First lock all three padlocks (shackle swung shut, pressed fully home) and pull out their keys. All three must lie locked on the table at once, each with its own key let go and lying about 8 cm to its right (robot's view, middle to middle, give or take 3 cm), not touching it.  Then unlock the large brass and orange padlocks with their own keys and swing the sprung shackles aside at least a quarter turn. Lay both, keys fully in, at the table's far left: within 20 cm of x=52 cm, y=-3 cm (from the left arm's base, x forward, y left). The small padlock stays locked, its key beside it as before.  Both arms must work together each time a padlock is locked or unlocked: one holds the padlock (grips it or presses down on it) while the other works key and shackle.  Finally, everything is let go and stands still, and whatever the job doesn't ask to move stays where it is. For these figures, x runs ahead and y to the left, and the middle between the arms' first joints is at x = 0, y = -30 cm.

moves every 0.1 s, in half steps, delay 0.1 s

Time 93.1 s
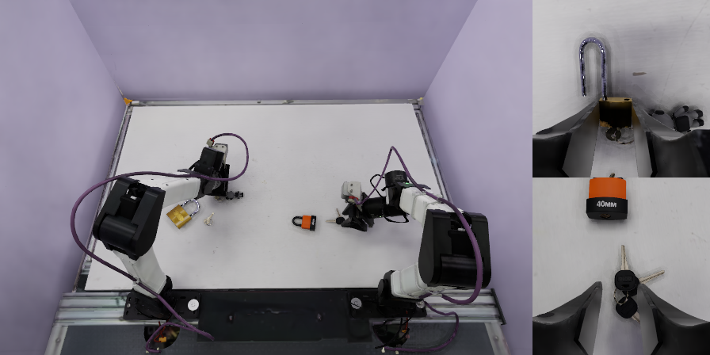C559 R556727348422561513517501598037 L458734379505584554599501489030

R473454502507498504500 L532452482509544489490
R458466498508496506507 L537472478511552486490
R444478496509496508507 L537494470507556488490
R440488495509496508505 L540496473509558487490
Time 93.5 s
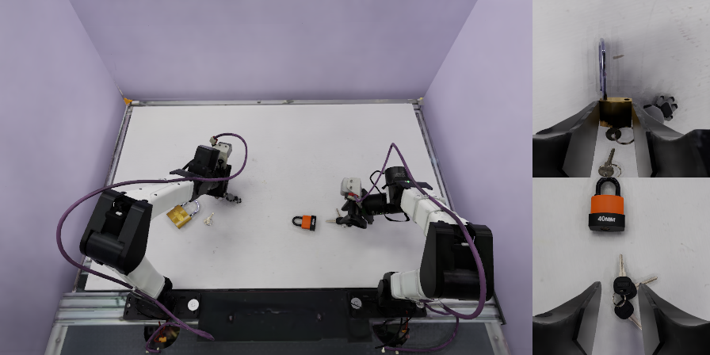C559 R553721348422560515517498599041 L462728375518583553596498471030

R440496495509498508500 L542484485514558483490
R441496499511500507500 L546476493518558482490
R441496505512500507500 L546472493519558480490
R442494507512500507500 L547476490519558480490
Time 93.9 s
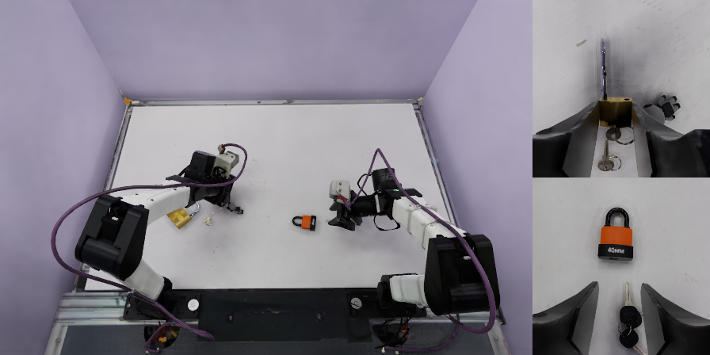C559 R544720347419556514514495599043 L466728370535582546585494447030

R445494512514502506500 L546478486517560480490
R448496514516504504500 L545478484517560480490
R450498515518504503500 L545476482516560478490
R449496517518504503500 L544478479515560479490
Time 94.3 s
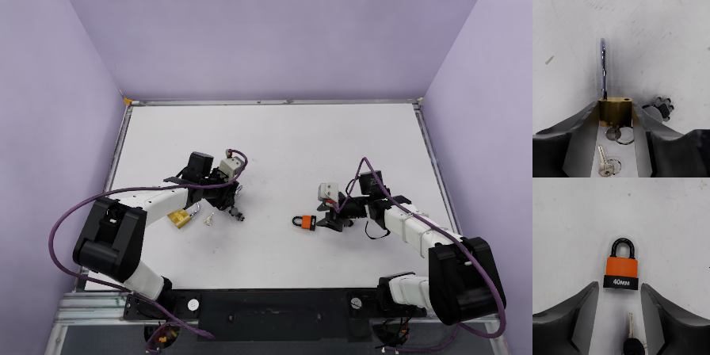C559 R534719346416552514511491599043 L471727367551577538568492427030

R449494519518506503500 L544478474515560479490
R449494519518506503500 L543480470511560480490
R449496517518506503500 L543482468511562480490
R449498517518506503500 L543482468509562481490
